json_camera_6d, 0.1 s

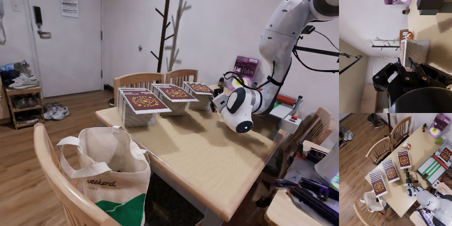R 239 -101 1008, -18 -46 87, -14 88 44, 31. Camera 439, 15 -89 -42
{"arm": {"position": [0.239, -0.101, 1.008], "rotation": [0.974, 0.047, 0.222, -0.144, 0.884, 0.444], "gripper": 0.031}}

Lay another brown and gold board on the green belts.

{"arm": {"position": [0.230, -0.095, 1.011], "rotation": [0.967, 0.045, 0.250, -0.152, 0.891, 0.428], "gripper": 0.031}}
